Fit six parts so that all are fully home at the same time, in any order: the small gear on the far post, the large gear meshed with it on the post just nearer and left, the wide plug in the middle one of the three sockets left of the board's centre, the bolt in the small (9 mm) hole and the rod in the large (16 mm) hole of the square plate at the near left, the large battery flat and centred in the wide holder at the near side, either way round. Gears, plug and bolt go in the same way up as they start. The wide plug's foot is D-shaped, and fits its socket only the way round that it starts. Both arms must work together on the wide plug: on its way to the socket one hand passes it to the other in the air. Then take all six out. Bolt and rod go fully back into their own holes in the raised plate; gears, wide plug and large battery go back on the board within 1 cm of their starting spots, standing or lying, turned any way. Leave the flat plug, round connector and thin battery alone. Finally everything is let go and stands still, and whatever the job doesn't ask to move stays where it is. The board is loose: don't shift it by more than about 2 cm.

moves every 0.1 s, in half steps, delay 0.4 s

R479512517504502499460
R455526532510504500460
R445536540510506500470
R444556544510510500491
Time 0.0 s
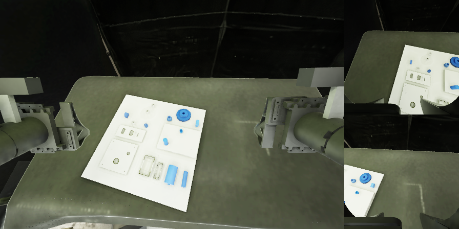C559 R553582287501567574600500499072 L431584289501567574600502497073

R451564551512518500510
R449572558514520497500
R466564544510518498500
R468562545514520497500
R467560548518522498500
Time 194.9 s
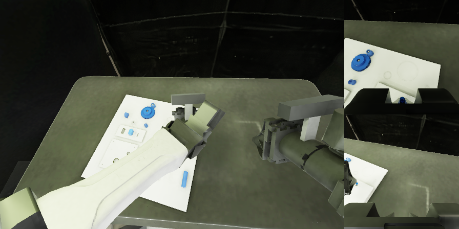C559 R553597287489562578599498515030 L503623309489566575599507508009

L487524486507500496491
L489514486513500493491
L488514480513502491491
L488512480507502494491
L490512480
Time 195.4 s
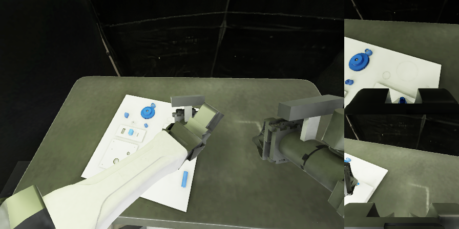C559 R553597287489562578599498515030 L504625310490564576599506508009

L490514482496504503491
L490514480495504503491
L489514478493504504491
L487514478493504504491
L487514478493504506491
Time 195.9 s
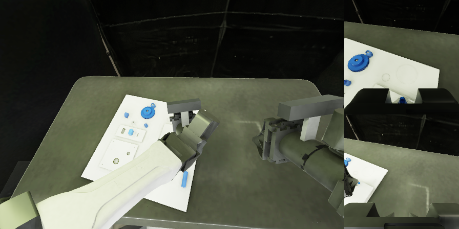C559 R553597287489562578599498515030 L503625311492557582599499510009

L489514478491504506491
L492514481491504506491
L495512485491504506491
L495512485491504506491
L493512485491502506491
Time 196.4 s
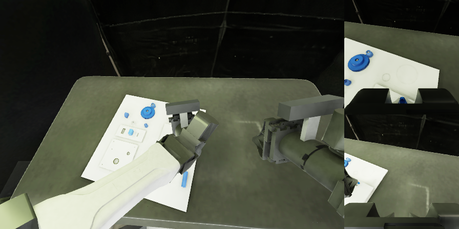C559 R553597287489562578599498515030 L503625310493556583599498510009

L493512487493502506491
L496512489493502506491
L496512493495502503491
L496510493
L497510495
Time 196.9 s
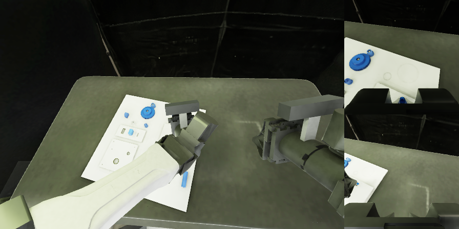C559 R553597287489562578599498515030 L502625309493556582600499510009

L497510495
L497510496
L499510496
L499510496
L499510496
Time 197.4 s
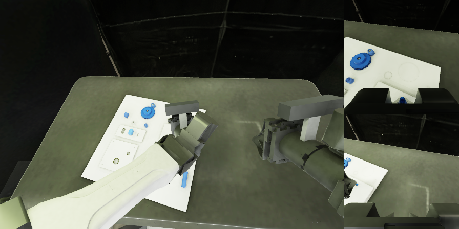C559 R553597287489562578599498515030 L502625309493557582600500509009

L499508496
L500508498
L500508498
L500508498
L500508498
L500508498
L500508498
L500508498
L500508498
L500508498
L500502498
L500496498
L500488500
L500480500500500500491
L500476502
L501470504
L502468510506498499491
L501464514510496498491
L501464514510496498491
L501464514510496498491
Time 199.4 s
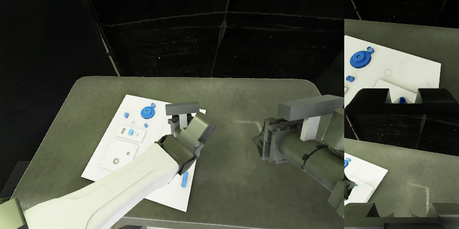C559 R553597287489562578599498515030 L502626307493560580600501507009

L501464514510496498491
L501464514510496498491
L501464514510496498491
L503464514509496496491
L503466514507496496491
L502470512509496496491
L500472512509496496491
L503474514509496496491
L503476514509496496491
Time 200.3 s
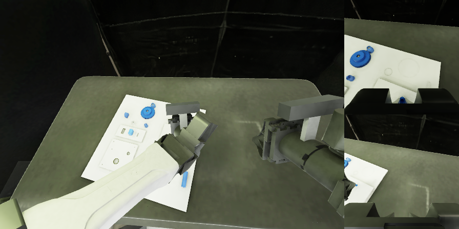C559 R553597287489562578599498515030 L502625307494561579600502507009

L512478518513496491491
L514478520512498489491
L516480519510498490491
L518482517510500490491
L518486517508500490491
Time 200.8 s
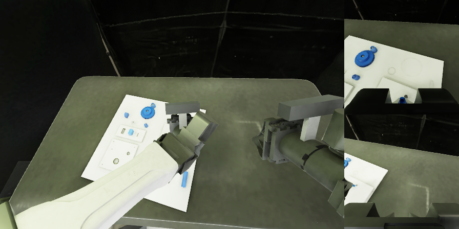C559 R553597287489562578599498515030 L500624306491562578600505508009

L515488513507500493491
L510492508505500495491
L505496505
hold
hold
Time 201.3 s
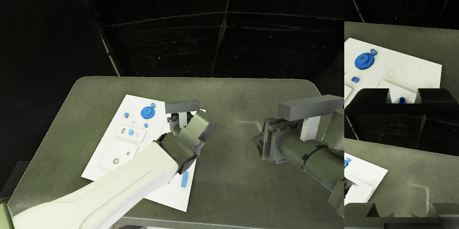C559 R553597287489562578599498515030 L501623307492559580600503508009

L500504498
L500504498
L500504498
L500504498
L500504498
